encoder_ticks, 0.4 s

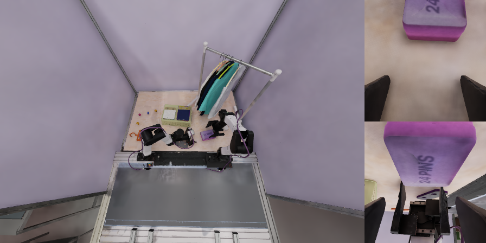R joints -1 81 51 -63 -19 75, 203 -222 85, -6 33 -94, -97 -23 -2, 92. L joints -62 111 32 59 13 3, 173 -93 22, 24 -91 -33, -96 -26 3, 91. Camera -164 -15 962, 47 3 -88, 1 -100 -3
2035,2974,2624,1331,1835,2899,92,1345,3305,2408,2719,2196,2080,91

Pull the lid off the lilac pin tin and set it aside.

2036,2975,2627,1320,1831,2903,92,1338,3333,2438,2771,2212,2090,91
